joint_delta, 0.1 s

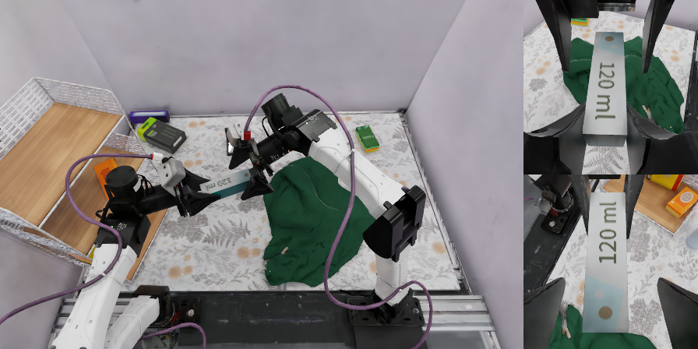R joints 39 113 118 -60 -62 -50, 261 82 295, -34 86 -39, 93 36 -2, 92. L joints -3 50 42 -2 65 8, 235 141 294, 38 -92 -8, -93 -38 2, 35. Camera -121 7 903, 55 2 -84, 0 -100 -3

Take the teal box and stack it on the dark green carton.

R499500502499495496496 L500500500500500500465
